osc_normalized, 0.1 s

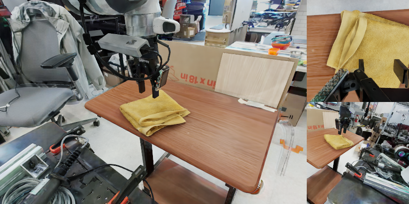R 523 8 91, -2 0 -100, -2 100 0, 52. Camera 191 -323 349, 61 58 -53, 66 -75 -6

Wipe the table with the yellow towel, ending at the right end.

[0.007, -0.004, -0.017, 0.002, -0.006, -0.006, -0.19]
